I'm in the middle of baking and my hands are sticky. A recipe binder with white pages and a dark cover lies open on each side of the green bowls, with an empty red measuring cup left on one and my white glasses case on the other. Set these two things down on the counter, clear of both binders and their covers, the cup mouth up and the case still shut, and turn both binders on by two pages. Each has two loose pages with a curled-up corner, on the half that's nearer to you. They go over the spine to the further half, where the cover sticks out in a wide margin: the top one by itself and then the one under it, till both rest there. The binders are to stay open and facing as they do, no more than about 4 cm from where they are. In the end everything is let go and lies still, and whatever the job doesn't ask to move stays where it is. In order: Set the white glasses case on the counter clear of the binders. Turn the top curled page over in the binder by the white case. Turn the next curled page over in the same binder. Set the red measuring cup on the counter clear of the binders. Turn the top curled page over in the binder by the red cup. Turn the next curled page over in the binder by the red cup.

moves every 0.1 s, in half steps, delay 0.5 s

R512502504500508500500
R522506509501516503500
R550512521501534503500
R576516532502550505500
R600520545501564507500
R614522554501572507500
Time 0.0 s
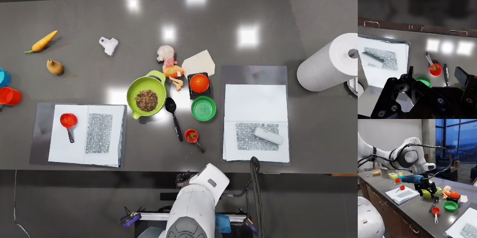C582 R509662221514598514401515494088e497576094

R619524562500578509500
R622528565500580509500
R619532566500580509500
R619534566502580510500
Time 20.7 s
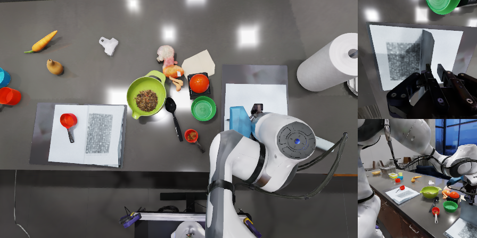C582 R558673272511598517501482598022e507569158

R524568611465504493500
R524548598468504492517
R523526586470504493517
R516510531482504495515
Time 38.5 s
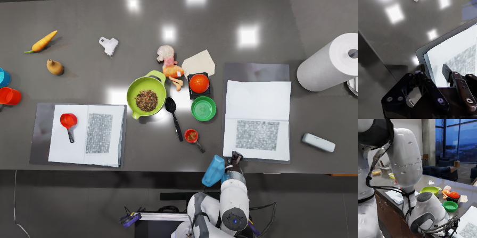C582 R548713232520588544537452580043e510569159

R501498512
R502498519
R501500521
R498502521
R496506521
R493504519
R490500515
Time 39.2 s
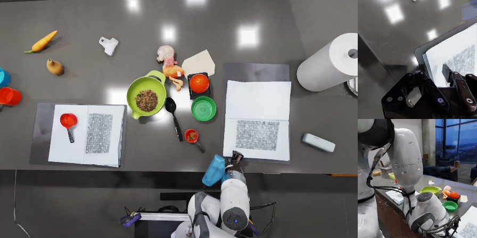C582 R548713233520587544536451579043e511569160

R489492512
R489484512
R489474512
R489462512
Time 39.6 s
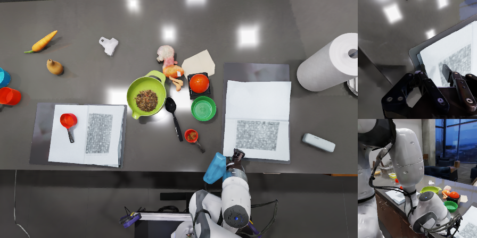C582 R549712235521587545536450579043e511569161

R488448514
R487438516
R488430519
R487426520
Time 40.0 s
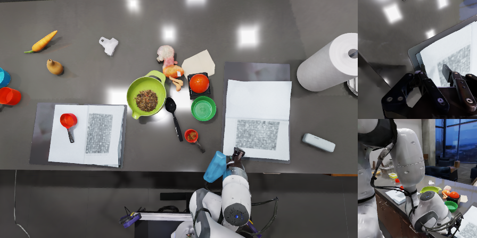C582 R550712237521587545536451579043e510569160

R488424523
R489422526
R495418531495500497495
R500416536495500497495
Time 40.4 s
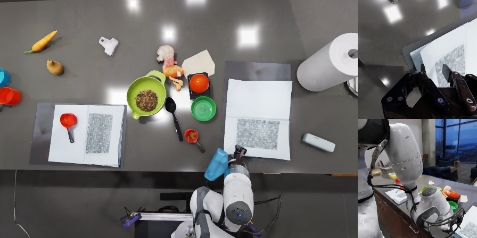C582 R550706240521587545537451579043e508567154

R504416549491498495492
R504416563488496496500e459498483
R503428573480490499490
R502440580472486501494
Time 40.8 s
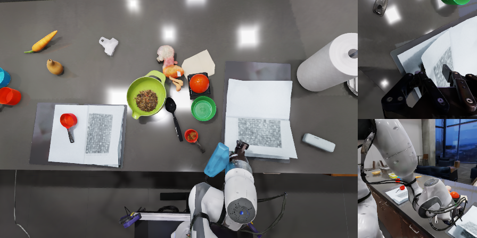C582 R549696246520587545537450579042e504566147

R500452574470482502495
R502468582467480503494
R503480589462476503494
R502492582464478504500
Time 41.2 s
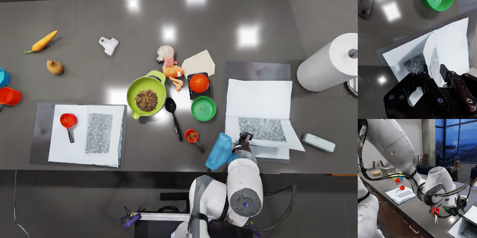C582 R551684256522587543534452581032e500565144

R503502589462476503500
R502508596461474502500
R500510592463476501500
R498514600463476501500
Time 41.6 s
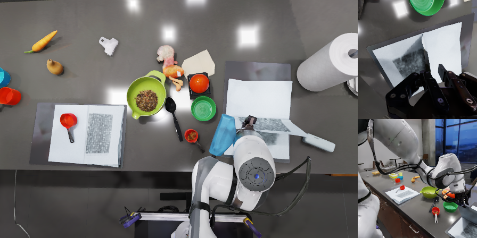C582 R551676266520593532528463589021e501566148

R494520603463474501500
R491522596463474501500
R489530600463478501500
R489536600463482501500
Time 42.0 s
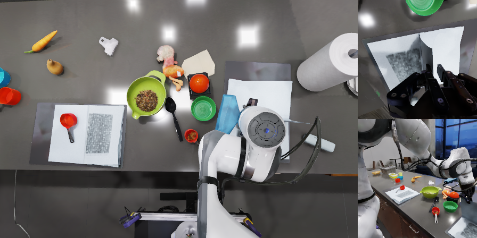C582 R554675277519596518519478596021e507569161

R489538600463486501500
R488538602463488501514
R489536600463490501514
R485512578472492501527
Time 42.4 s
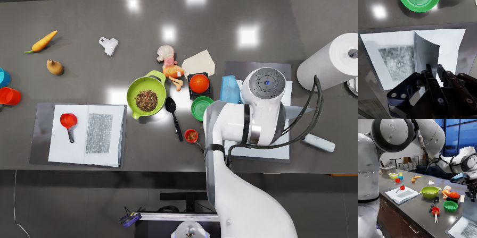C582 R556678289520598504511493599021e514577176

R481488558482492504518
R476458526490492506532
R468436497494492508526
R461424466495492506531
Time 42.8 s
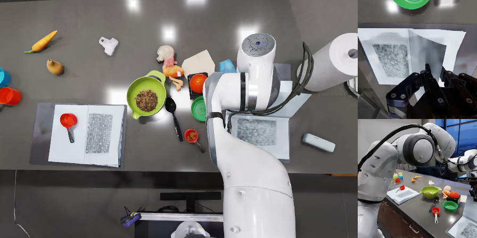C582 R557684300523597488508510599033e518590192

R452422444494492508523
R447432437494490508520
R447444432493490510511
R451464443493492510500
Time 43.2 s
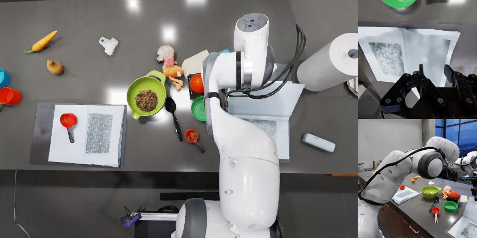C582 R558684307525596484509515599059e518600201

R454478454492492512500
R458488465494492512500
R461492471494494512500
R461492475494494511500
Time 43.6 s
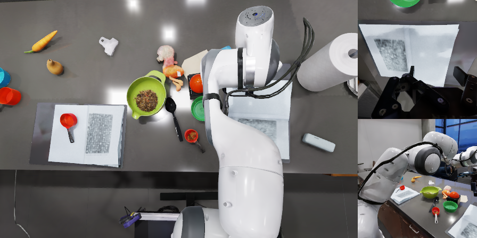C582 R557675304526595484509514599088e517596198

R462490478496494512500
R463488481496494512500
R472488485497494510500
R483492489497496505500
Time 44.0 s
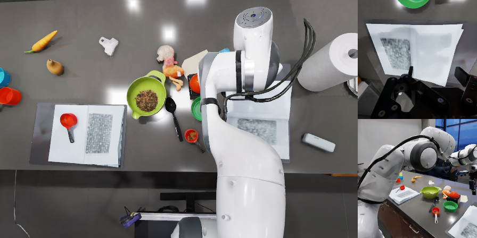C582 R556674301527595483508515598088e516592195

R494498495
R500504500
R504508502
R504506505
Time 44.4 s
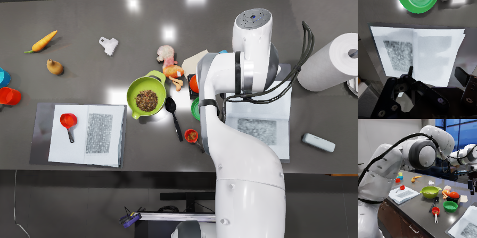C582 R552673299523596482505517598088e515591194

R503504506
R503502508
R500502509
R500502509
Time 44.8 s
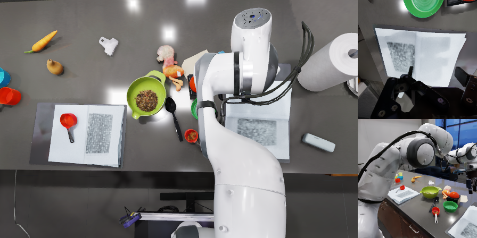C582 R551672297522596482504518598088e515589193

R502502510
R503502508
R503502508
R503502508
R503502506
R502500505
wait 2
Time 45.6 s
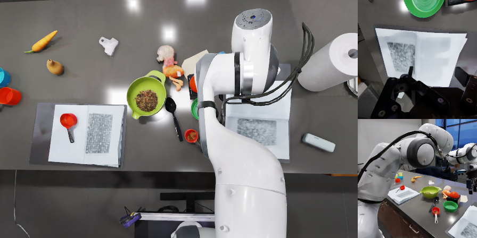C582 R551672297522596481504518598088e515590193

hold
hold
hold
R480500494500496500500
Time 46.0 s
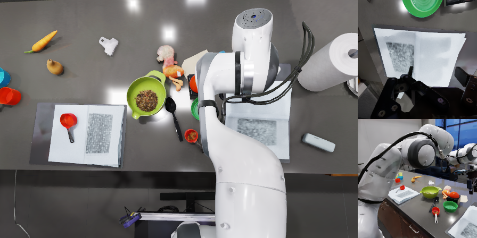C582 R552672298522596482504518598088e515590193

R461498493500492500500
R417498486502482501500
R380496479502474501500
R349492469503466499500
R331488460504460500500
R326486453505458498500
